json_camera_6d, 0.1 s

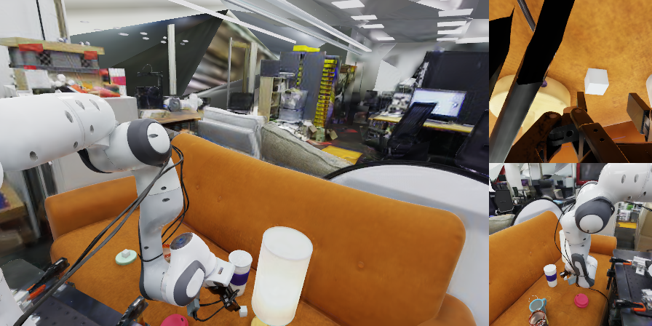R -35 485 843, 41 79 46, -33 -34 88, 46. Camera 820, 7 -94 -34
{"arm": {"position": [-0.035, 0.485, 0.843], "rotation": [-0.850, 0.513, -0.121, -0.334, -0.345, 0.877], "gripper": 0.046}}

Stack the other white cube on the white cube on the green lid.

{"arm": {"position": [-0.030, 0.494, 0.847], "rotation": [-0.849, 0.514, -0.125, -0.337, -0.343, 0.877], "gripper": 0.046}}
